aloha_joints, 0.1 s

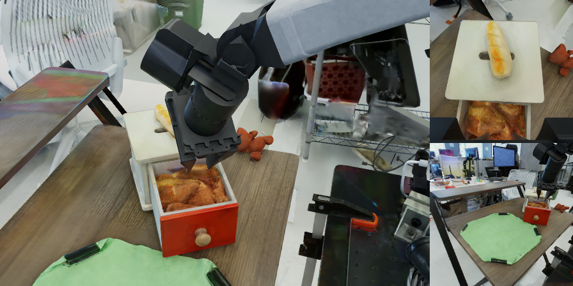R joints 1 115 89 -36 28 45, 462 -47 120, 42 -47 -78, -77 -63 -3, 30. Camera 266 450 531, 27 -78 -57, -95 -33 0
[0.012, 2.007, 1.554, -0.634, 0.491, 0.783, 0.41]

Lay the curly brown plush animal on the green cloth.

[0.012, 2.024, 1.561, -0.655, 0.496, 0.768, 0.43]
